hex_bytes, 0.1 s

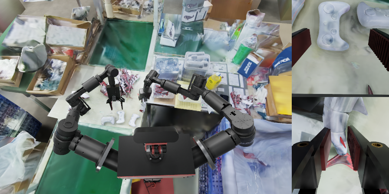R -48 1293 653, -12 99 11, -98 -10 -20, 22. L -258 1224 544, 4 88 -47, -100 1 -7, 77. Camera 1318, -2 88 47, 100 2 0

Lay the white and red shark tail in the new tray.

800800800800800800CEF800800800800800800175
